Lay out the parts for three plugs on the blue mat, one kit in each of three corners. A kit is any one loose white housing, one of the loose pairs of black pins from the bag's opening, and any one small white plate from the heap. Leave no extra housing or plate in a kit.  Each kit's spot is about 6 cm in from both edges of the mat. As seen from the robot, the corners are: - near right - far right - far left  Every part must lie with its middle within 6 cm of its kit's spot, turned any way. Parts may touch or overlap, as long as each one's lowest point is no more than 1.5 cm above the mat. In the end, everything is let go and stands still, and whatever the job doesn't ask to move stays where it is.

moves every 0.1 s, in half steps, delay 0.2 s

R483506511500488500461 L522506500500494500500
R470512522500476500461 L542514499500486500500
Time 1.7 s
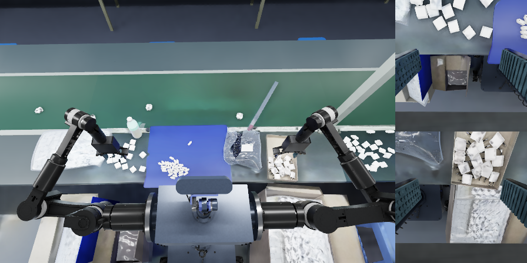C561 R607774362501600501600499502086 L391774360499600500600501503086

R447522536498456500472 L574524497500478500500
R428530551498438500492 L598530497500468500500
R414536558498430500508 L613534496500466500500
R407540562498426500500 L621538497500466500500
R407540562498424500500 L623540497498464500500
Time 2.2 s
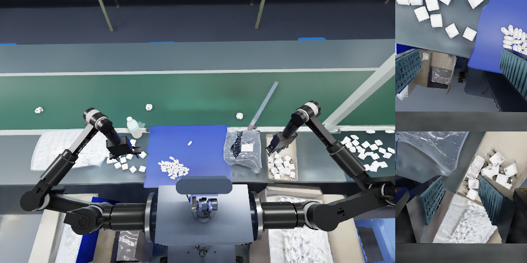C561 R591780373500600501588500547045 L412780360499600501595500530086

R407538562500424498500 L621538497498464500500
R409540562500426498500 L621538497500466500500
R410542560498428500500 L619538496500466502500
R422542551498436500500 L606536498500470502500
R435544542498444500500 L592536497500474500500
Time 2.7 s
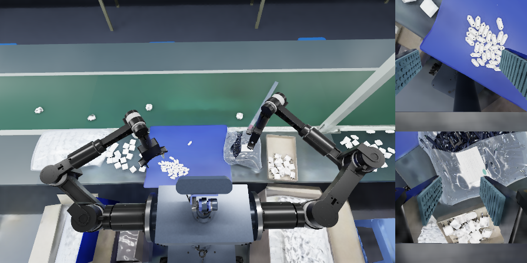C561 R566791390500600501534499594045 L445790360500600500578500563086

R456544529498456500500 L571536495500480500500
R475546516500466500500 L550536498500484500500
R489536507500478500500 L524530498500490500500
R500524500498492498500 L504526496500496500500
R504512500 L498514498
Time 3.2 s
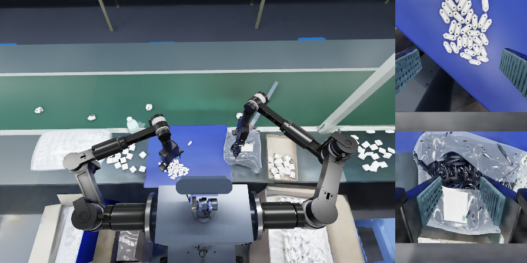C561 R555802397499600500496500600045 L463799359501600500566500575086

R504502500
R504498502
R504500502
R504500500
R506498500
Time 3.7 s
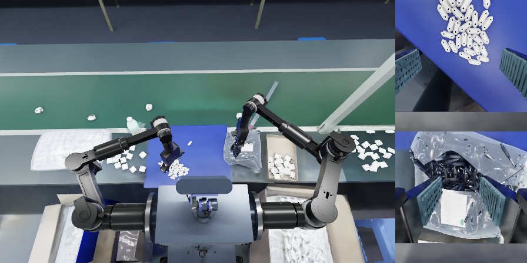C561 R555804397500600500495500600045 L462801359500600499565500576086

hold
hold
R498510504 L493508520500498500500
R497522508 L485516539500496500500
R495532508 L475526566500490502460
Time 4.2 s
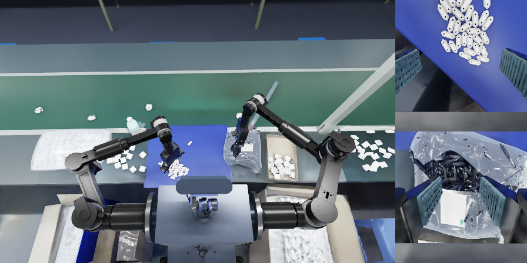C561 R555805398500600500495500600045 L461802361500600500564500576086

R495538508 L470536588500484500460
R498534504500500500466 L472548578500482500460
R500528500500500500466 L475556566500484500468
R500520500500500500477 L485558539500488500488
R500514500 L493558516500490500500
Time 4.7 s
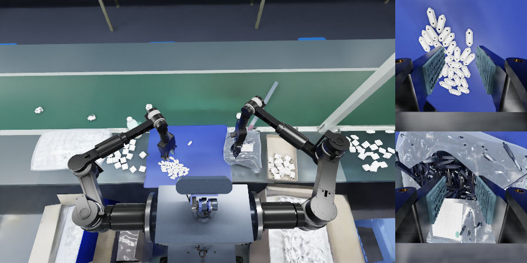C561 R554813399500600500495500600015 L454812381500600500553500585028

R500506500500500500507 L500544504
L500528500
L500512500
hold
hold
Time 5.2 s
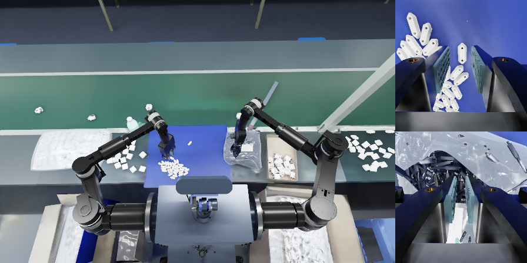C561 R554815399500600500495500600010 L453822383500600500550500587026

hold
R500512500 L502508500500498500500
R498522500 L504516498
R498526500 L504518498
R500528500 L504518500
R500522498 L502512500
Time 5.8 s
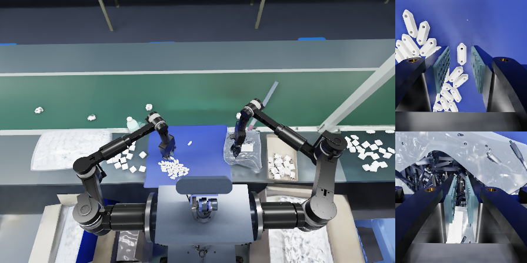C561 R554819399500600500495500600010 L454825383500600500549500587026

R500518498 L502508500
R500512500 L500508500
R500508500 L500508500
R500506500500500500490 L500504500500498500482
R500504500500500500490 L500502500500498500482
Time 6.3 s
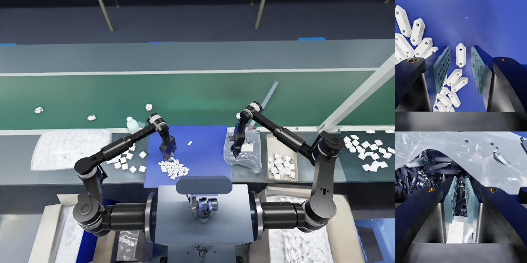C561 R554823399500600500495500600010 L454827383500600500549500587026

R500502500500500500495 L500502500500500500489
hold
R500486500 L500492500
R500472500 L500482500
R500462502 L500476500
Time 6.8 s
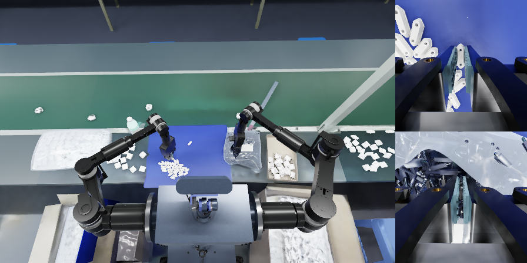C561 R554823399500600500495500600004 L454827383500600500548500588009

R500456502 L500472500
R500474500 L500482500
R500494500 L500494500
hold
hold
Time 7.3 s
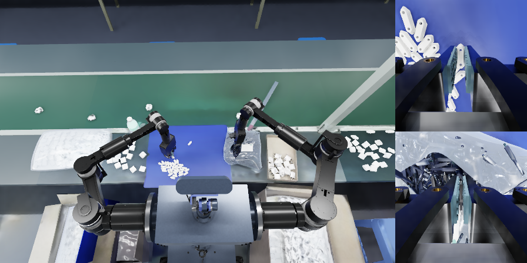C561 R554815400500600501495499600004 L455823383500600500549500587009

hold
R496486504502500502497 L498482502
R493472510 L496462506
R476472530504500502497 L480452527
R458478549506500502497 L467452544
R443486568510500503497 L447464568
R430492579510500505497 L432478585
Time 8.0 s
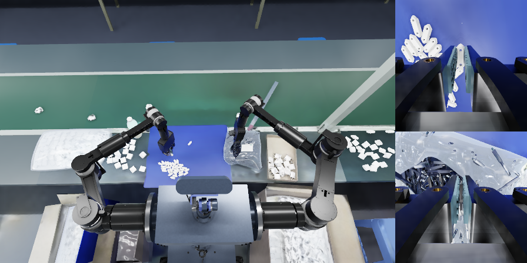C561 R550811405499600503496497600004 L451813388500600500549500587009

R431500575510498505497 L427492591
R433506571510498503497 L432502587
R442518560508500503497 L440516578
R448528550506500504497 L449526569
R466538534506500502497 L462540549
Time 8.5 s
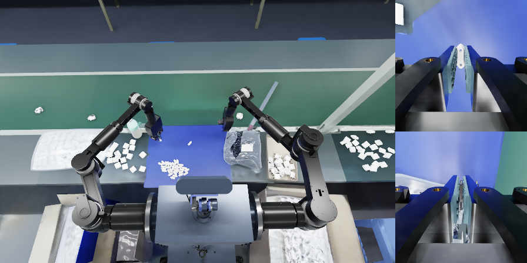C561 R533811426495599512496488599004 L432812411500600500548500587009

R477546518506500502497 L476550530
R491544507 L489548513
R498536500 L498542504
R500526500502500500514 L500530500500500500516
R498516500502500500509 L500520500500500500516
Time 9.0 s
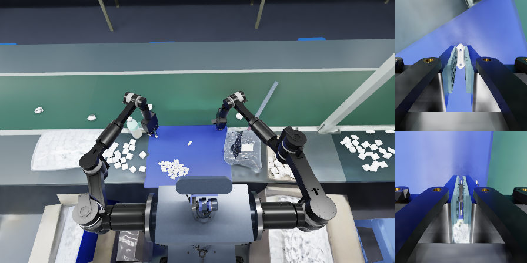C561 R528821431493599515495485599004 L426823418500600500548500588009

R500508500500500500507 L500510500500500500513
hold
hold
hold
R502476498 L500480500
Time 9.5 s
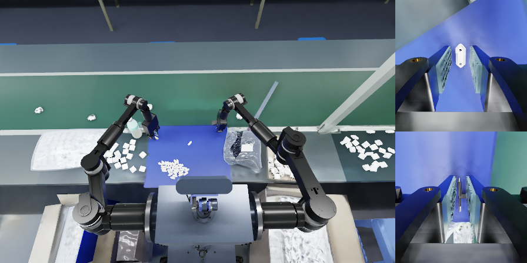C561 R528823431493598516496484599012 L426826418500600500548500588023

R502454498 L498460500500502502500
R516444479496498498527 L487442485502508504527
R533442458492496495527 L480430471504510504527
R557456432490496495519 L458446447506512506520
R575474409490496495500 L443466424505514508505
R583488404490496495500 L436486415506512506500
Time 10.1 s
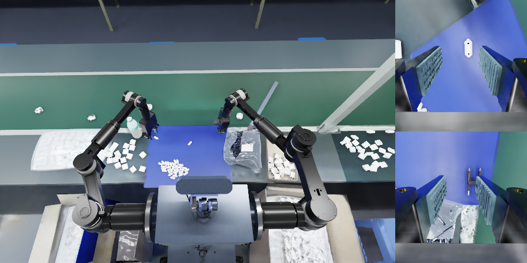C561 R533811421495599511492488599038 L423812412497600503555499583048

R581498405490496495500 L436500417506512506500
R568504419492498495500 L445512428504510506500
R557506430492498497500 L454522441504508506500
R544510449494498498500 L470534464504508504500
R531516464496500498500 L485542483502506504500
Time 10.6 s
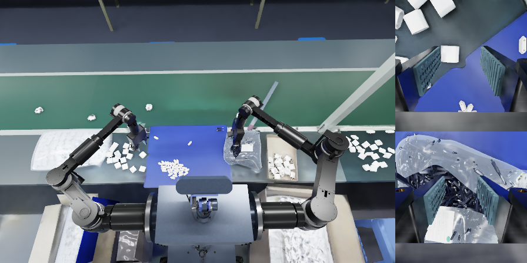C561 R552810398499600503488497599038 L408812391491599507564500577048

R517522483 L494534494
R504526498 L500526498
R500514500 L500512500
hold
hold
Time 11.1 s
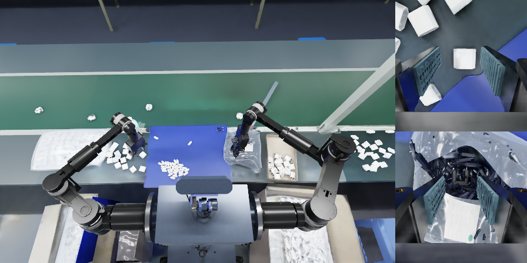C561 R556815392500600500488500599038 L406820389489599508566501575048

hold
R502512500 L502510500
R502522500 L504520502
R500526500 L504526502
R500526500 L504526502
R500522498 L502522500
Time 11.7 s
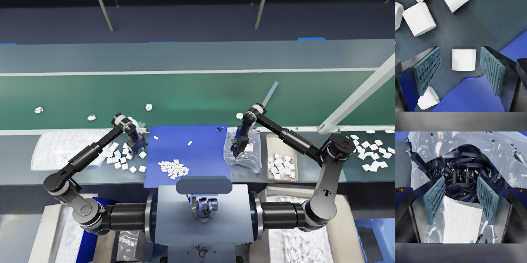C561 R556818392500600500488500599038 L406824389489599508566501575048

R500518500 L502516500
R500512500 L500512500
R500508500 L500508500
R500504500500500500475 L500504500500500500478
R500502500500500500475 L500502500500500500478
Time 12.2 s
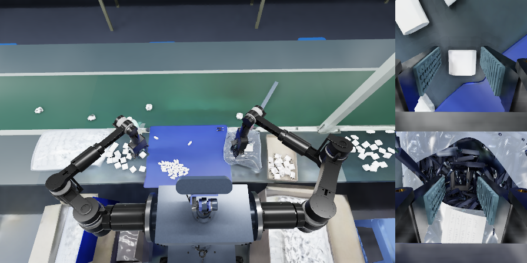C561 R556823392500600500489500599038 L406828389489599508566501575048

R500502500500500500485 L500502500500500500485
R500500500500500500492 L500502500500500500494
R500486500500500500492 L500488500500500500494
R500474500500500500492 L500474500500500500494
R500464500 L500464500500500500504
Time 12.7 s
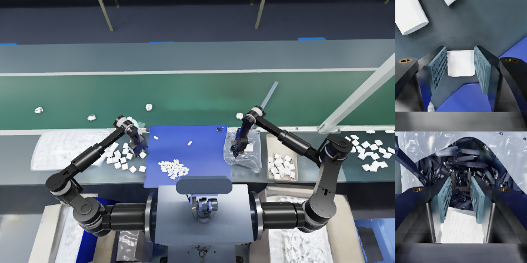C561 R556823393500600501489499599022 L406828389489599509566501575033

R500456500 L500458500
R500472502 L500474500
R500494502 L500494500
hold
hold
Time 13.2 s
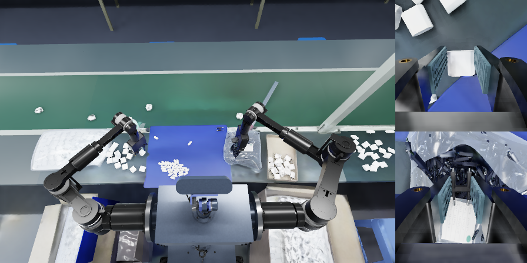C561 R556815393500600501488499599022 L407820390489599509566500575033

hold
R495486492 L502478506
R489472483 L505458510
R469474456 L519454543
R453480428 L529458574
R440492412 L541472601
R433500401 L548488616
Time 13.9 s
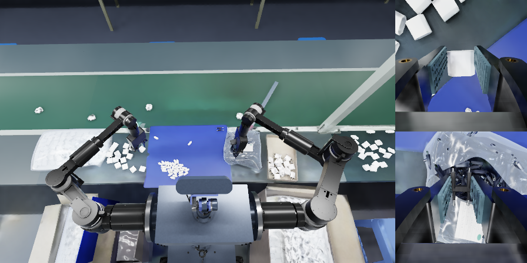C561 R550810383500600501489499599022 L410812399489599509565500576033

R438514407 L546504614
R446526420 L547514604
R460544441 L538532581
R475556462 L532546558
R487554481 L518550531
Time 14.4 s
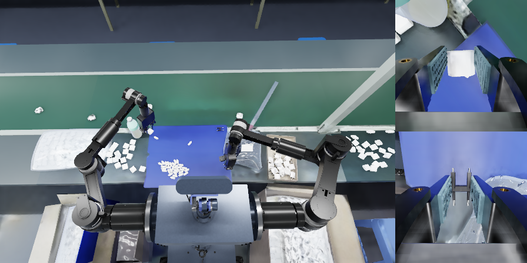C561 R535815360500600501488499599022 L420813427489599509566500576033

R495548492 L509550509
R498534498498500500514 L502536500500502500515
R500522498498500500513 L502524500500502500515
R500510500500500500510 L500512500500500500512
hold
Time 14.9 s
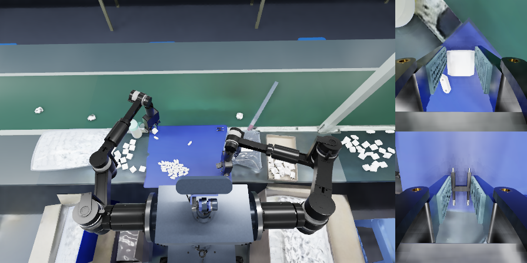C561 R534826359500600500489500599032 L422824430489599509566500575043

hold
hold
R500482500 L500478500
R500464500 L498456498
R514444501 L490444477498502498500
R528430502 L483442455496504496500
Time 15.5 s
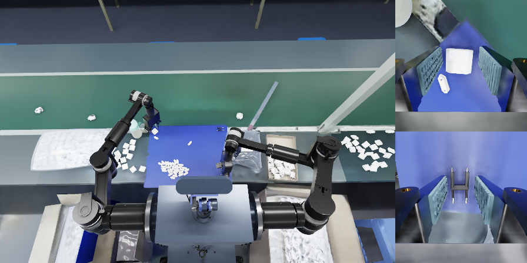C561 R533823359499600500488500599033 L423821430489599509567500575045

R556432504 L465456425496504496500
R580438504 L455472401496504496500
R598452505 L450488386496504496500
R606466503 L448496382496504496500
R610472504 L448498382494504496500
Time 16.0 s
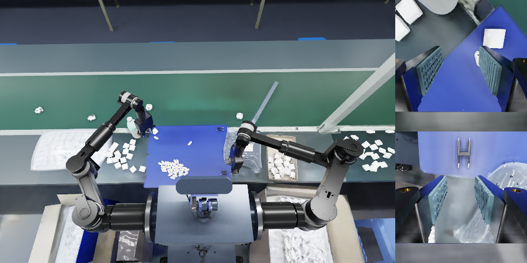C561 R549807359499600500487500599033 L415811409494600506570500571045

R612474504 L448500384494504496500
R606476502 L452502386496504496500
R602478501 L454504388496504496500
R590482502 L459512403
R578484502 L462520415496502498500
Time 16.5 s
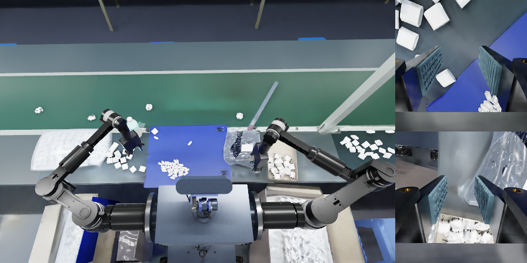C561 R578800359500600500487500599033 L402810377498600502573500568045

R564486501 L476532446
R550488502 L488544471498500498500
R534492500 L495538486
R524494500 L498526496
R510498501 L500512500
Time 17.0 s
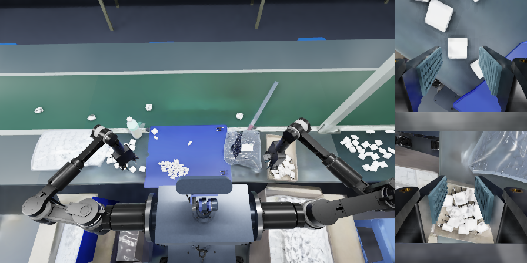C561 R594797360500600500488500599033 L397819364500600500574500567045

hold
hold
hold
L498512498
L496522498
L498524498
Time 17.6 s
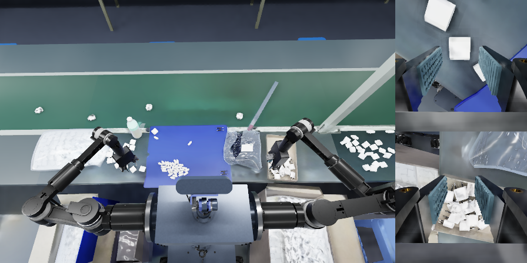C561 R596796360500600500489500599033 L397821364500600500574500567045

L498526498
L498520500
L500516500
L500512500
L500508500
